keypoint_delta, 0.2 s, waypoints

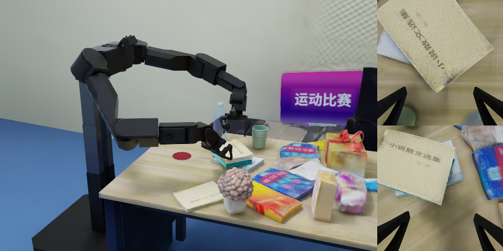R 147 717 1608, 52 77 37, 58 0 -81, 98. L 221 710 1838, -12 93 -35, -94 1 33, 100. Camera 820, 0 34 94, 100 0 0

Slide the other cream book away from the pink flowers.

R481495484527495498506493475 L505495509498499497507497497
